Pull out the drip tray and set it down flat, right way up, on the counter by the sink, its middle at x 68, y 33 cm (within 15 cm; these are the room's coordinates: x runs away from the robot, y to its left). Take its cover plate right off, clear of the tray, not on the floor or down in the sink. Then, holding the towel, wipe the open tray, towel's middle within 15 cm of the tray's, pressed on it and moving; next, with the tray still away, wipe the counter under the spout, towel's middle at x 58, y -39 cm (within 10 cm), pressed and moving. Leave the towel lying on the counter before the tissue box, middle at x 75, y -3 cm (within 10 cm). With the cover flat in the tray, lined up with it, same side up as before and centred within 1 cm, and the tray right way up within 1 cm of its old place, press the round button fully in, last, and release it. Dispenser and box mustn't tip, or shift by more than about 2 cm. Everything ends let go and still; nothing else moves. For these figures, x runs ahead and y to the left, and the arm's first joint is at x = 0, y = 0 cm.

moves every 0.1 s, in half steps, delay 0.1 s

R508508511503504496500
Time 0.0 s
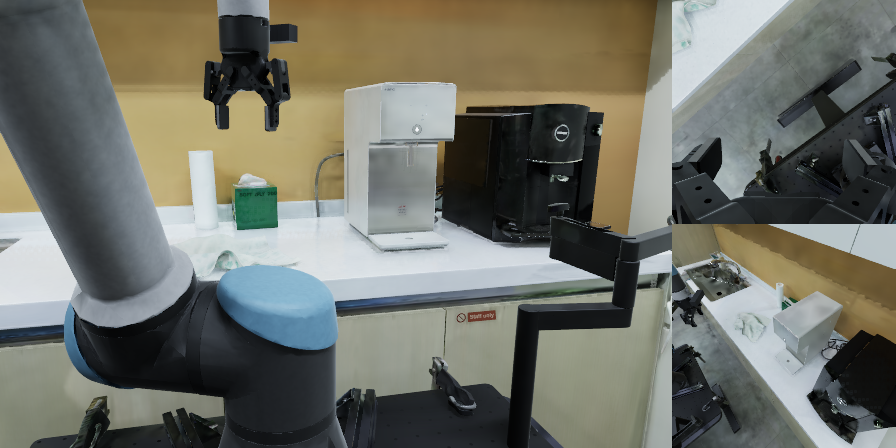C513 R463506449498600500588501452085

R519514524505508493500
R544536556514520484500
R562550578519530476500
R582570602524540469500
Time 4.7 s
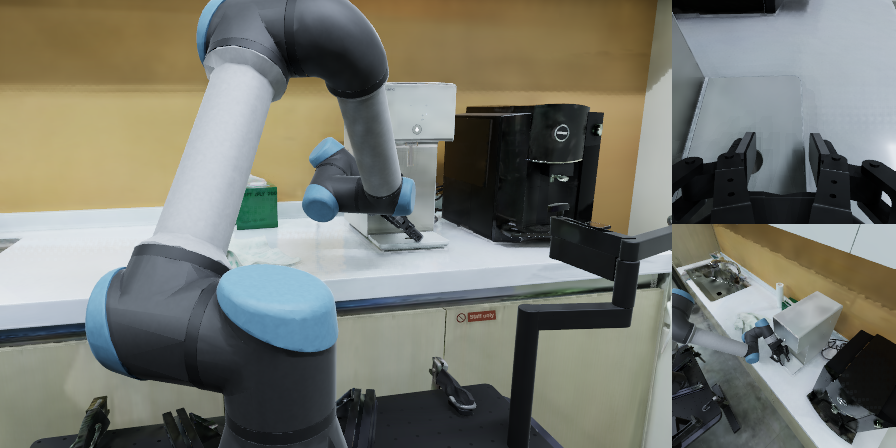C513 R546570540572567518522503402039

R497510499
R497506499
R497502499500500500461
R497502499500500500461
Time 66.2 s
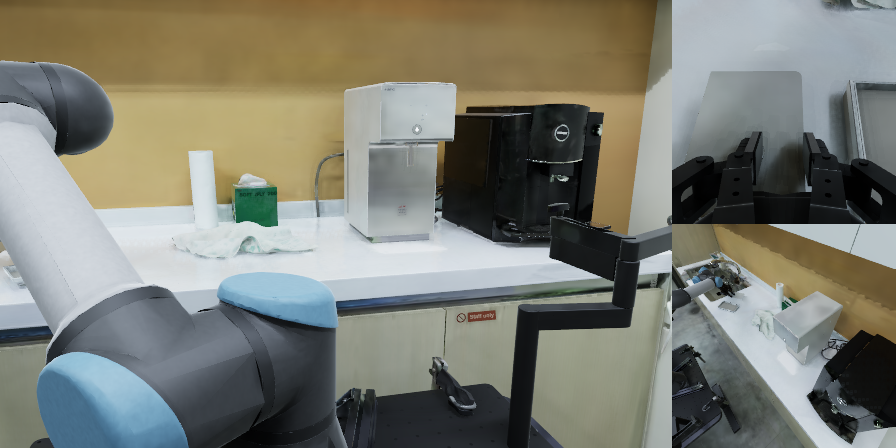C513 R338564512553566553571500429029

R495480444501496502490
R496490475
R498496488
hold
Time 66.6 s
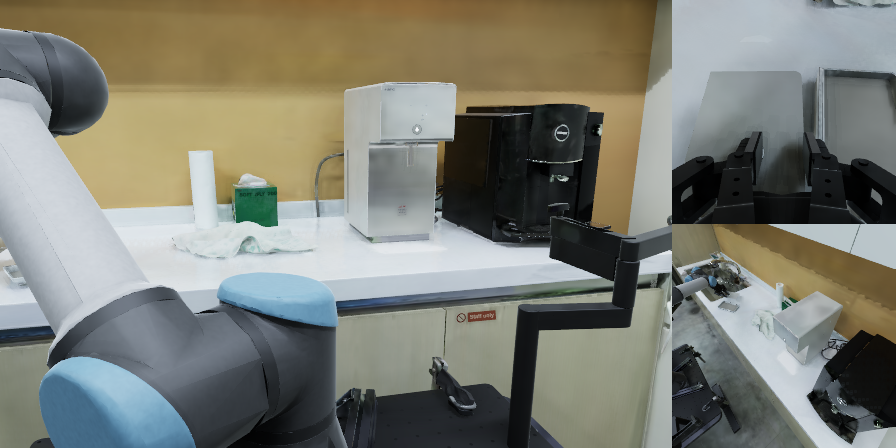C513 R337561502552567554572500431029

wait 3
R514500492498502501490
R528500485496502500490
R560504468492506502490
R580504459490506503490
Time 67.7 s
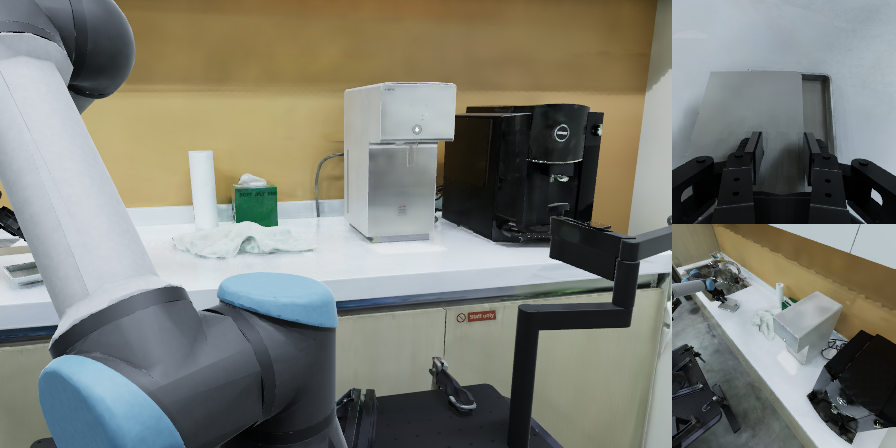C513 R356562491553572545568496427029

R542516482495504503490
R522522490
R503526501
R503528501
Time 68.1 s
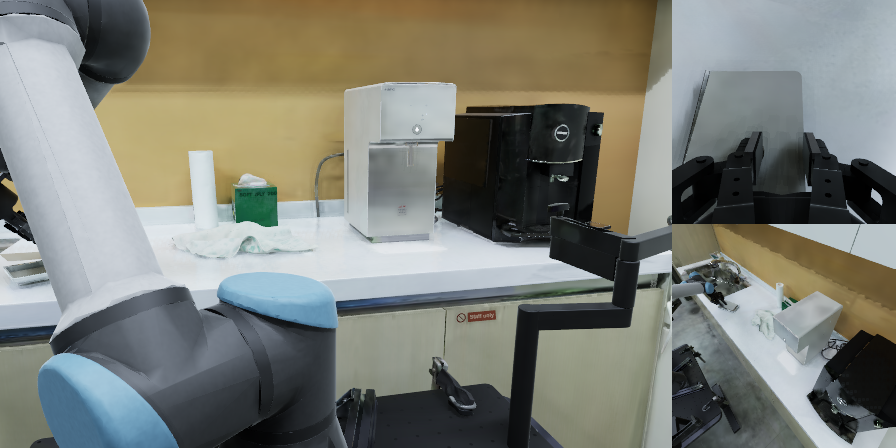C513 R364564488552574542567495426029

R504520507
R506514511
R506510515
R506510515
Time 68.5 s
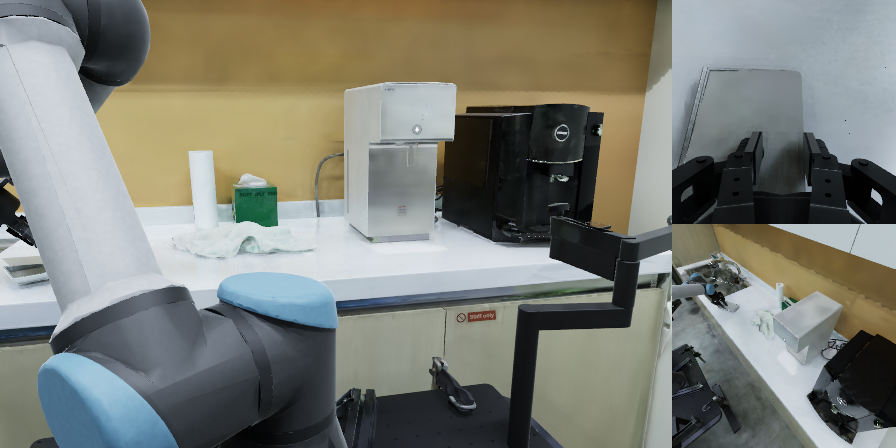C513 R364566488552575542567495426029

R504508516
R506508515
R503512510500502500490
R502516504503502501490
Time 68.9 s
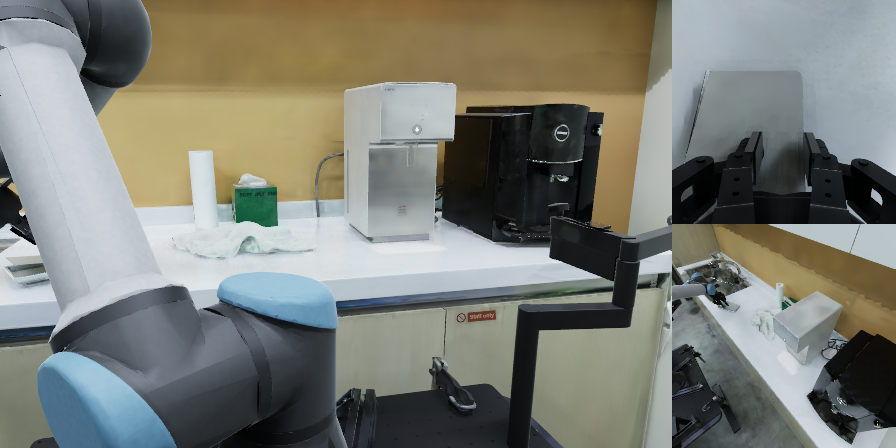C513 R365566491552575542567495425029

R500518500
R500520500503500501490
R500516500
R500514500
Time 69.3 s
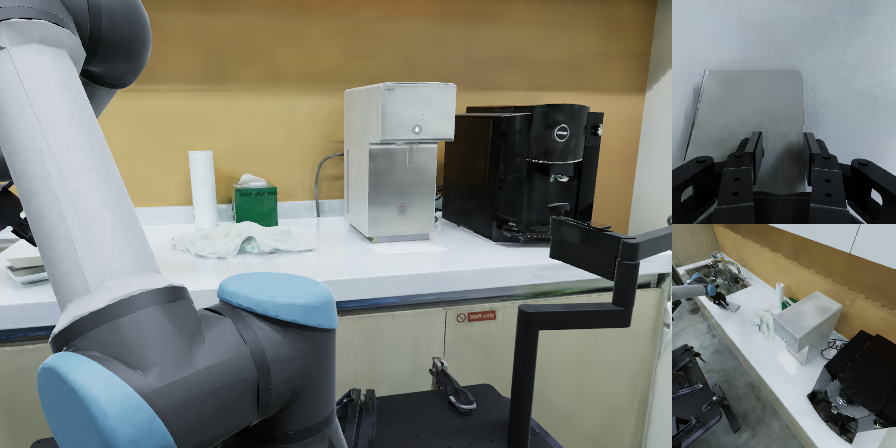C513 R364568491551574543566498425029

R502512499
R502512499
R502510499
R500510500
R500508500
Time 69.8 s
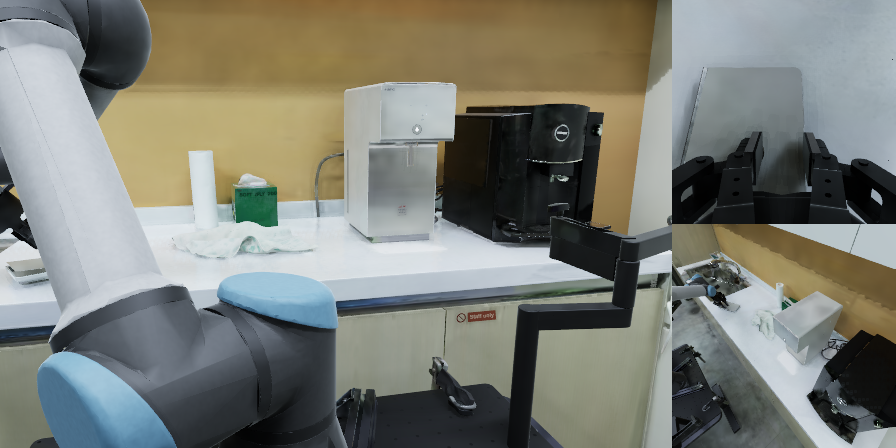C513 R365569491551574543566498425029

R500504500
hold
hold
R498500501500500500514
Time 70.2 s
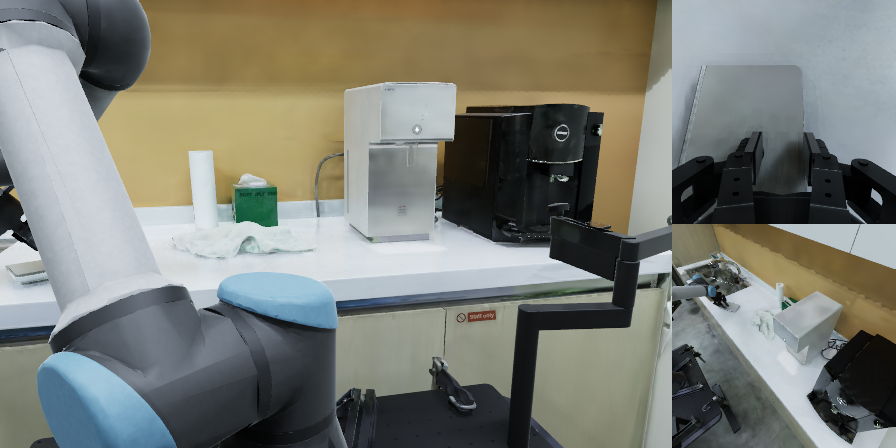C513 R365569491551574543566497425029

R498498501500500500510
R498498501500500500510
hold
R500498500504500500500
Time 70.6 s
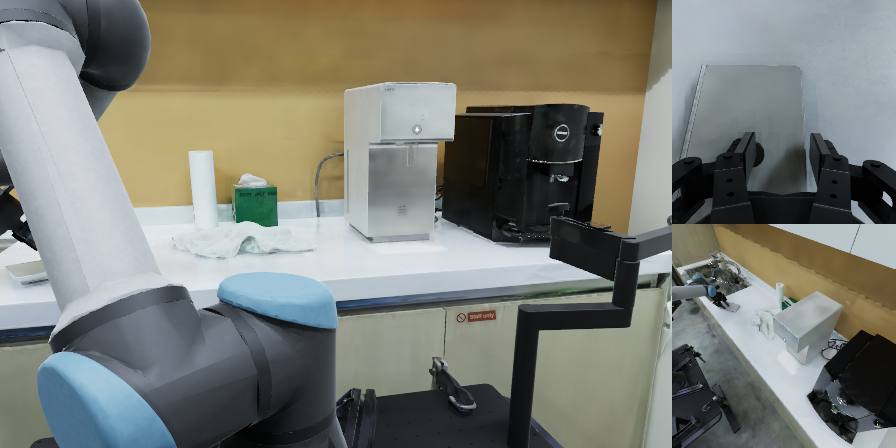C513 R365569491552574543566497425039

R500498500508500498500
R501500497516500496500
R502502495521502493500
R502506495518502495500
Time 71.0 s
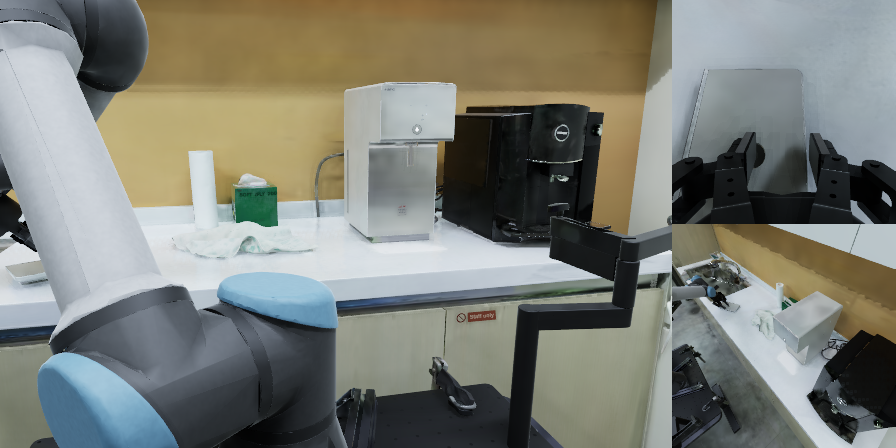C513 R365569490553570548566502425039

R501508497510500497500
R500506500
R502504499
R502502499499500498461
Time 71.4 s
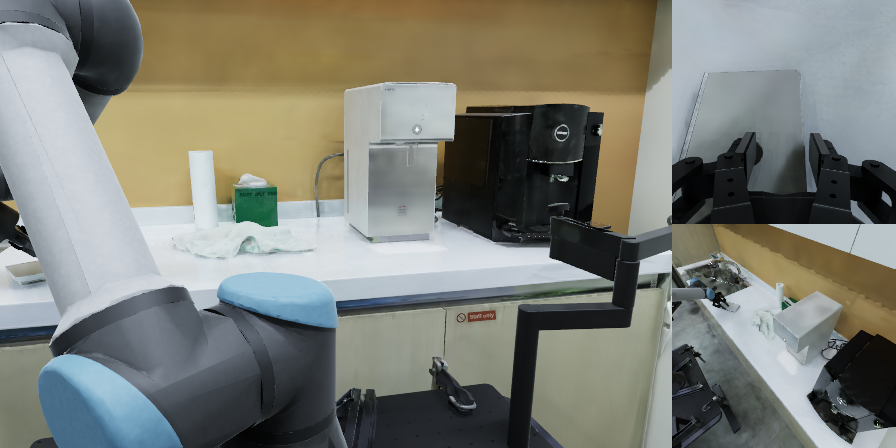C513 R365570490554567551566504425039

R502502499500500500461
R500500500500500500464
R500500500500500500470
R500500500499502498470
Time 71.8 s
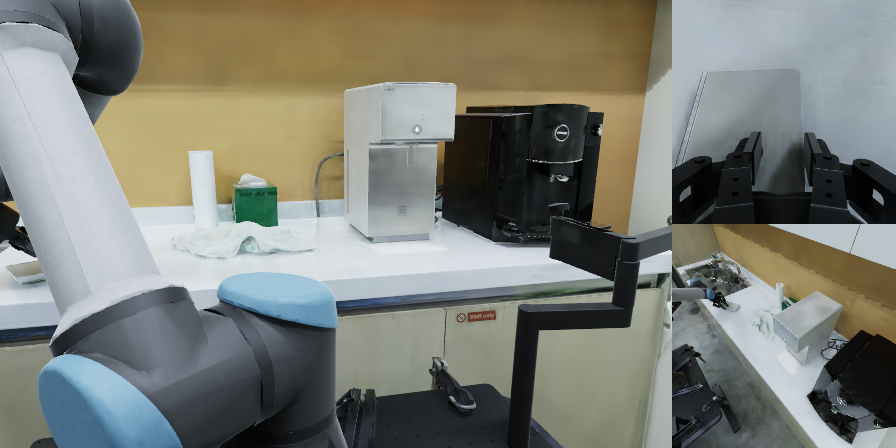C513 R365570490554567551566504425030

R500500500500500500470
hold
hold
hold
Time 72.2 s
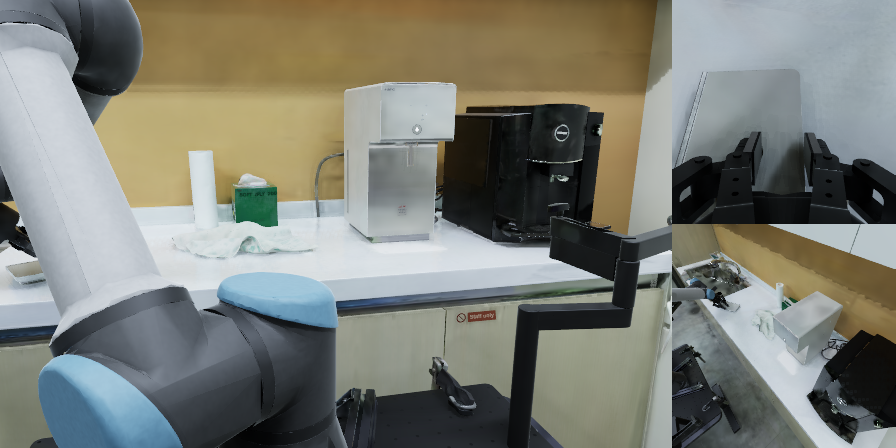C513 R365570490554567551566504425030

hold
R500486500
R499472503
R506436503
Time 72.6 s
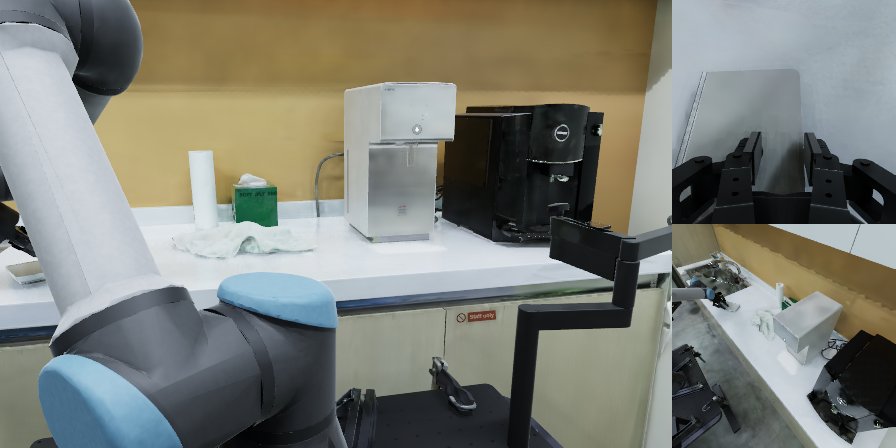C513 R365569490554567551566504425030

R512406505
R534370509501502502490
R550354514501504502490
R597380521501510502490
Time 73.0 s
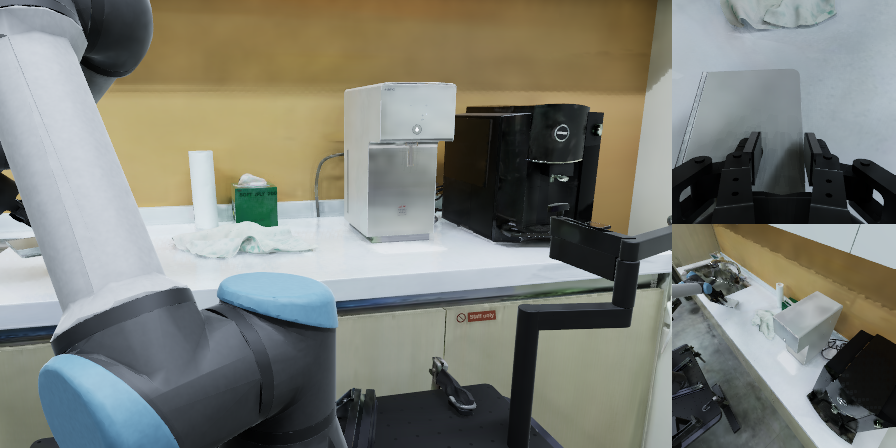C513 R370550491555567550565503424030

R627418525503512501490
R657462530503516501490
R661478530503516501490
R665490529500518500490
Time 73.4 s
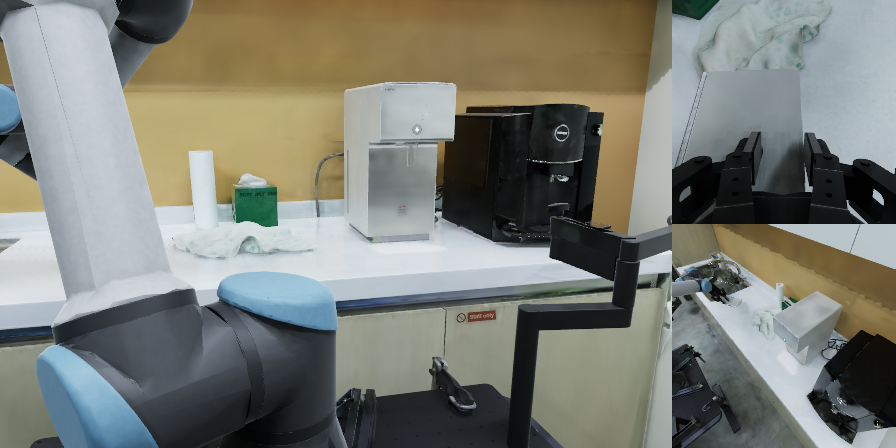C513 R391541495558567546560503420031

R665490528500518500490
R665490529501518502490
R665492529503516501490
R665492529503516501490
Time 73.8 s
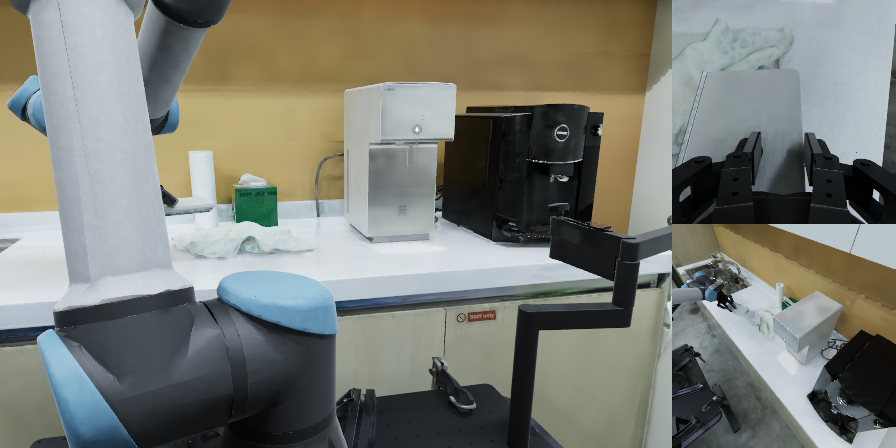C513 R420541500563567539551503414031

R665492528502516499490
R665492528500518500490
R665492528500518500490
R665492528503518501490
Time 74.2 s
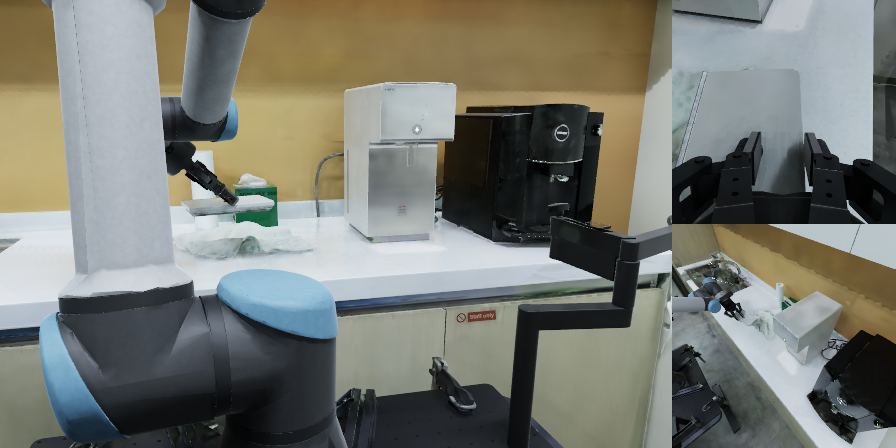C513 R449541505567567532541503409031

R666494527503518501490
R666494527503516501490
R666494527500516500490
R664502526502516499490
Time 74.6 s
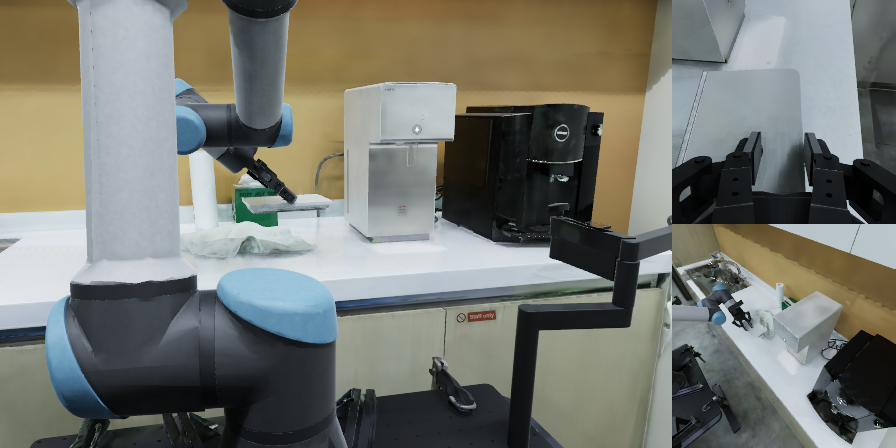C513 R479541510570567525531503405031

R662512527502514499490
R658532529502510499490
R656546528500508500490
R648566527
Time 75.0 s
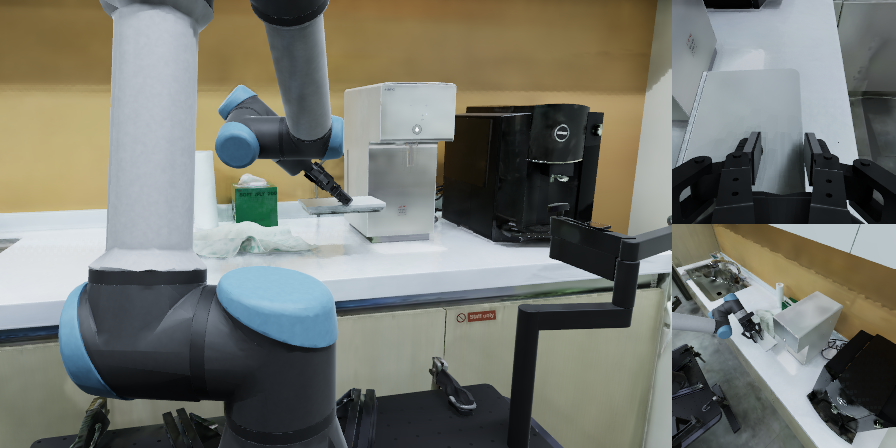C513 R507544515572567520524504403031

R645576525
R639582527
R639582526
R611570534
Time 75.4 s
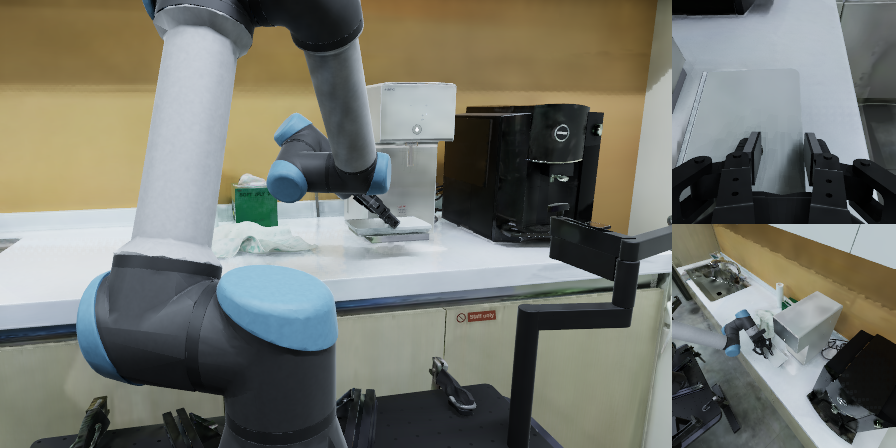C513 R533558520572567519522504403031

R589556539
R546532543
R527518542
R508506528
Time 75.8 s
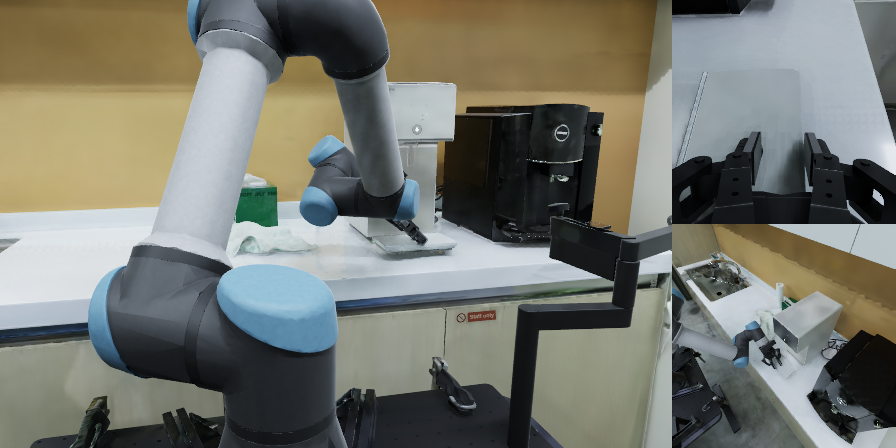C513 R547568527572567519522504403031

R507502512
R502498499
hold
hold
R503496501
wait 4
R498502510
R496504522
R493508533
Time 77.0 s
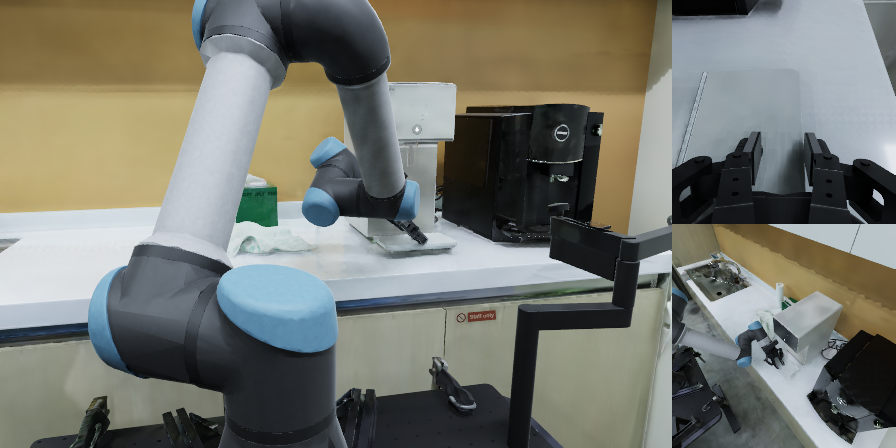C513 R547568530572567519522504403031

R489510535
R491510530
R491508525
R493504517
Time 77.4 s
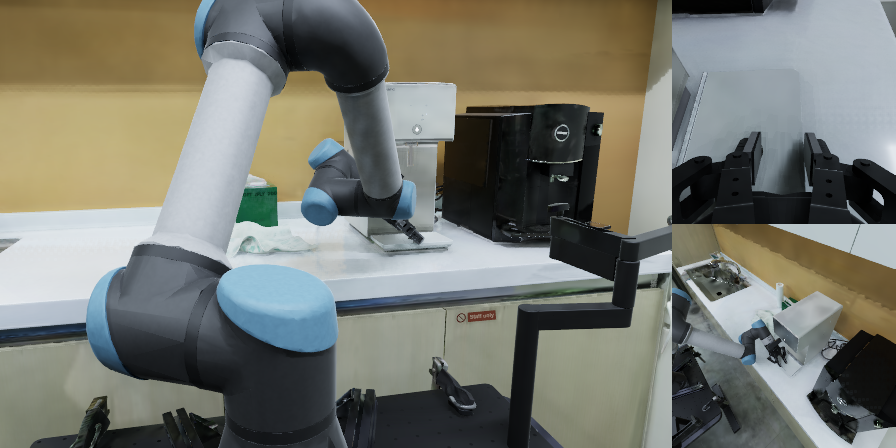C513 R546569536572567519522504403031

R494504514
R495504512
R495504512
R495504507
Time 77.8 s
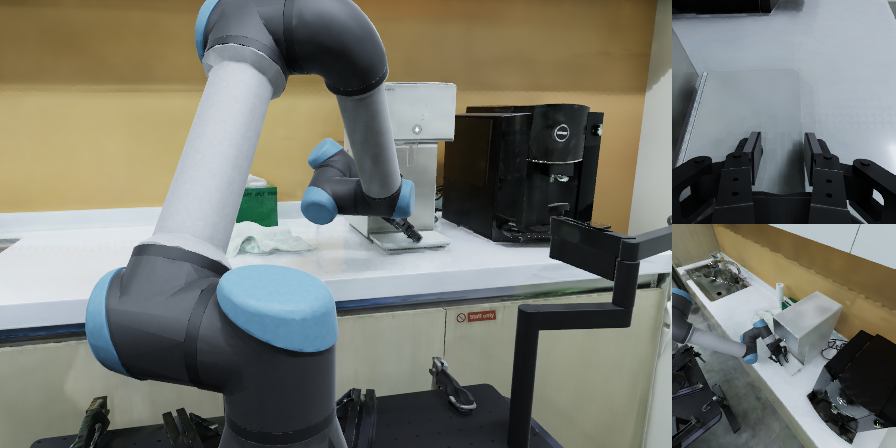C513 R546569538572567519522504403031

R496504505
R494504506
R494502506
R494502506
R494502506
R494502506
R494502506
R494502506
R494502506
R494502506
R494502506
R494502506
R494502506
R494502506
R496500502501500502514
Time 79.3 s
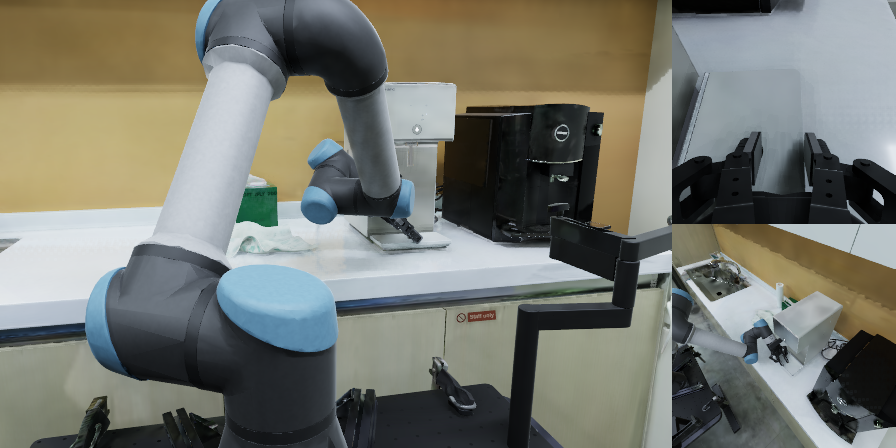C513 R546570538572567518522503402031

R500496500501500502508
R500496500500498500508
hold
R498486501
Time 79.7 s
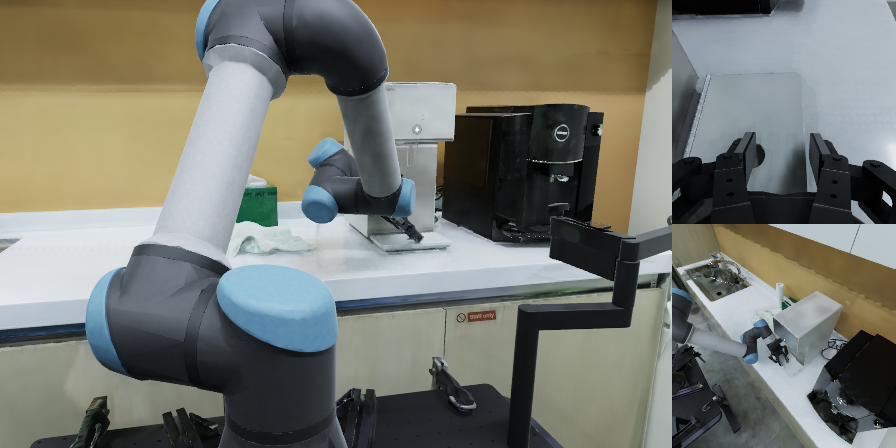C513 R546569538572566519522504403039

R497472499
R492454472
R490446447
R487426407
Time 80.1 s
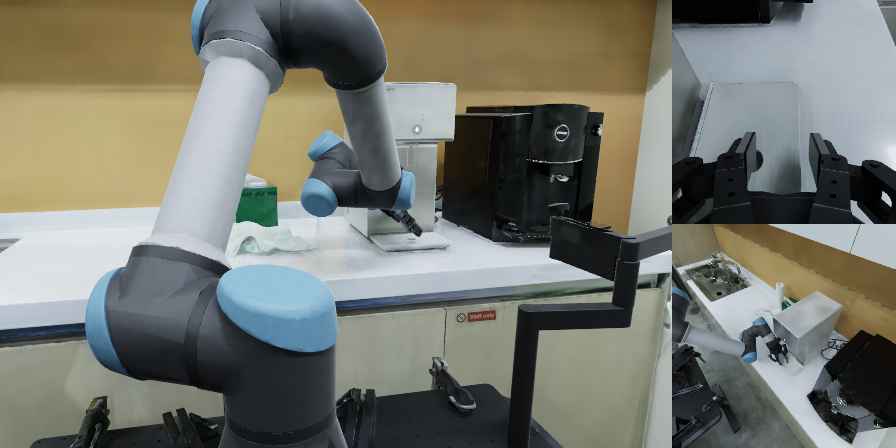C513 R545563534572567519522503403039

R485412388
R489382395501500502461
R495364419501500502461
R505354463501478497464
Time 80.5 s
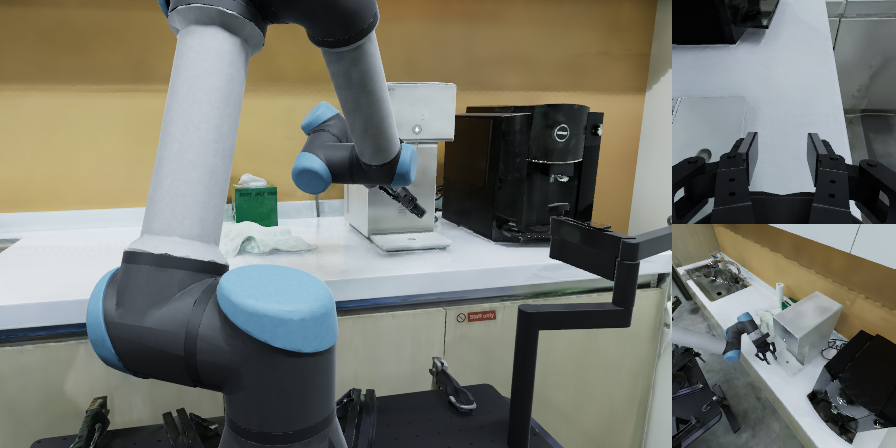C513 R544547518572567519522504403028

R510362488502456495480
R512390514502436492500
R510412522504434491500
R508434528503432489500
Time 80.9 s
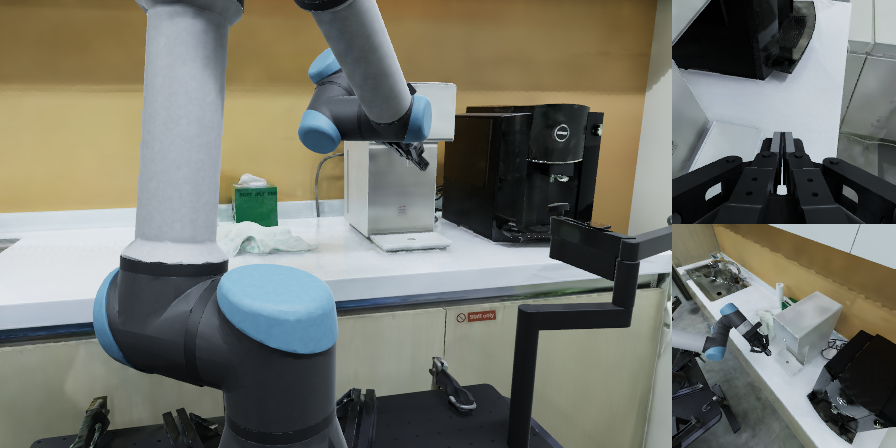C513 R546524516566564539547504412001

R509440529503432489500
R508446528504434491499
R507450526504438491499
R502462517503456494499
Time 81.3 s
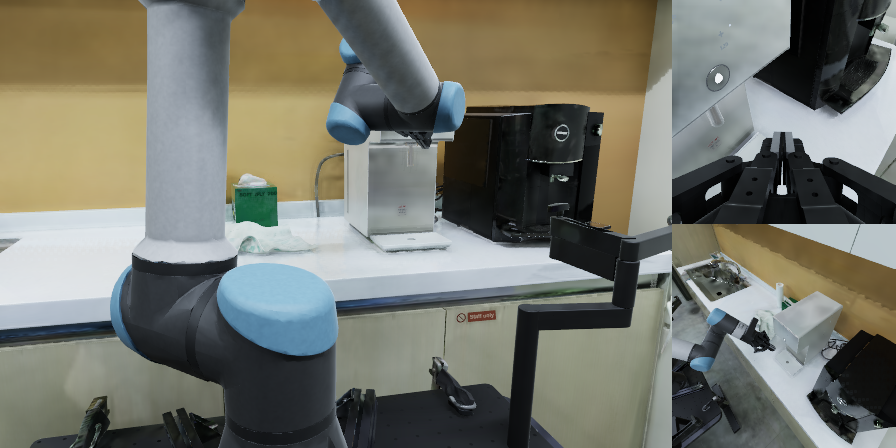C513 R547513522548559565579502439001

R501474511502470495499
R500488504499488498499
R501494502
hold
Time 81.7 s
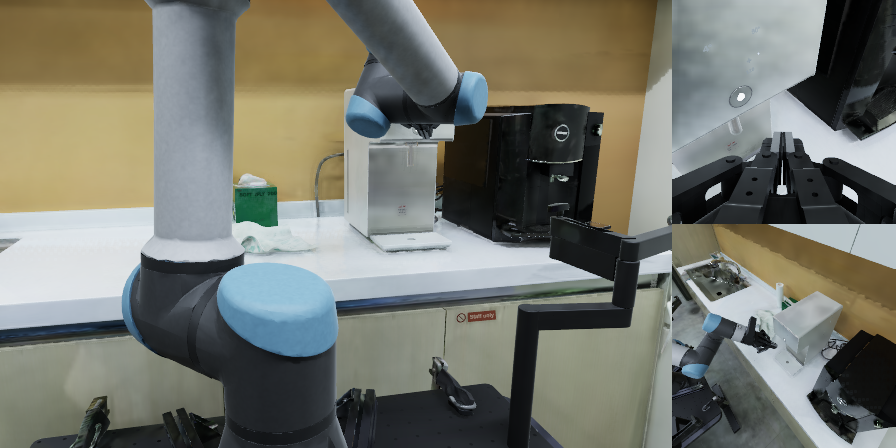C513 R548509524538557573589500454001

hold
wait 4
R499516498
R499534498498500501499
R502582495493500504499
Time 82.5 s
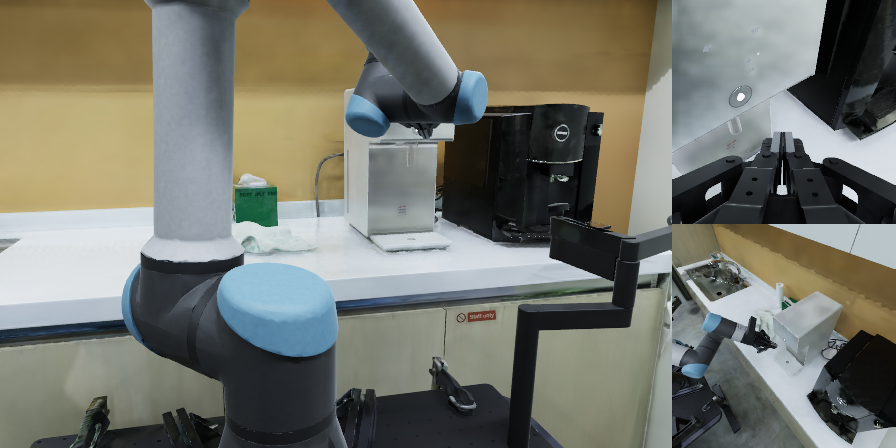C513 R548510523538557573589500454001

R502620492489500506499
R503658489486500508499
R505670488486500508499
R506674494484500508499
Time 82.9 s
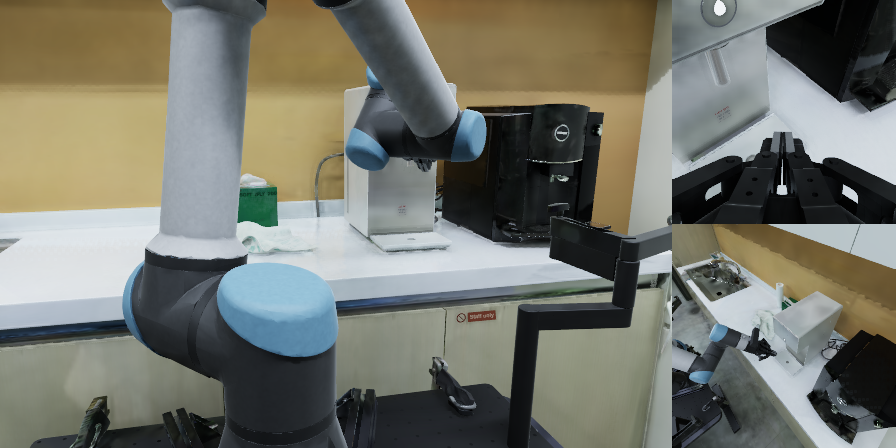C513 R548534522535564569589500454001

R506670499482500509499
R507654512481500510499
R507644521481500510499
R505606522484500508499
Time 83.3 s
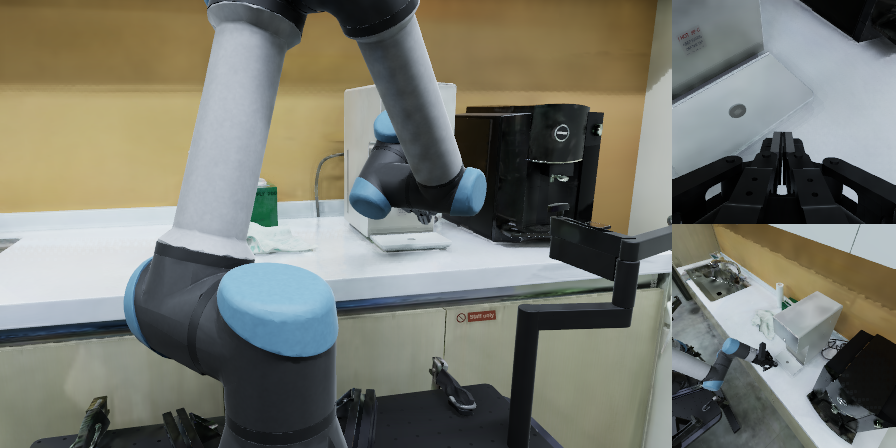C513 R549559523532572562589500454001

R504576516488500507499
R501536506495500503499
R499520503
R497508499
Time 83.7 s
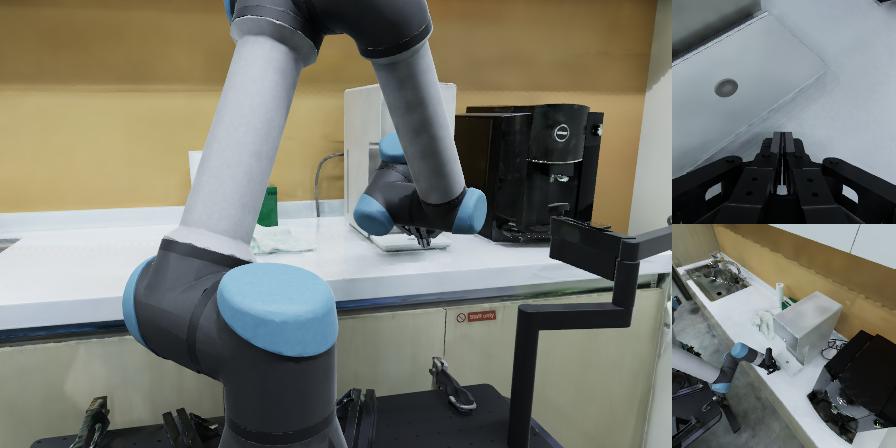C513 R550570525530576558589500454001

R497508499
R499508498
R500506500
hold
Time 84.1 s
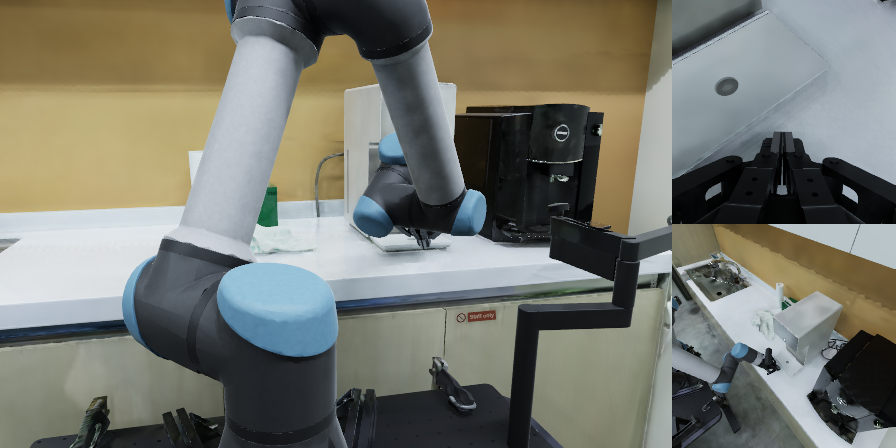C513 R550571525529576558589500454001

hold
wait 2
R497508506
R494514514
R492518520
